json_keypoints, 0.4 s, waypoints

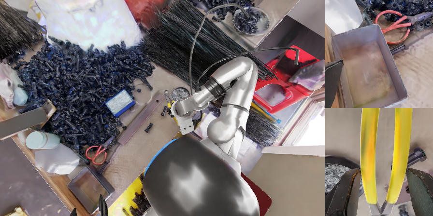R 168 -154 66, 16 -7 -98, 42 91 1, 39. L 163 274 155, 76 -31 -58, -36 -93 2, 82. Camera 103 0 686, 18 -20 -96, -74 -67 0
{"right": {"points": [148.2, -145.8, 184.5, 155.3, -180.8, 66.2, 180.1, -127.7, 66.5]}, "left": {"points": [72.7, 311.3, 224.4, 145.0, 227.0, 156.3, 181.8, 321.9, 153.9]}}

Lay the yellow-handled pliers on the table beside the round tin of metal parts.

{"right": {"points": [144.9, -146.2, 182.3, 159.0, -163.8, 64.1, 167.3, -145.6, 64.0]}}
